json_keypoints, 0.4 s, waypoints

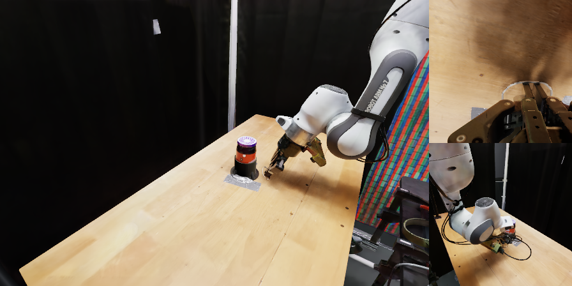R 590 73 15, 38 15 -91, -37 93 0, 8. Camera 350 671 473, 56 -68 -48, -77 -63 0
{"arm": {"points": [543.9, 55.4, 124.6, 594.9, 60.2, 15.2, 584.5, 86.5, 15.1]}}

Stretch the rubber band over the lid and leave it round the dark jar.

{"arm": {"points": [531.5, 50.9, 125.0, 579.6, 55.0, 14.3, 569.3, 80.9, 14.2]}}
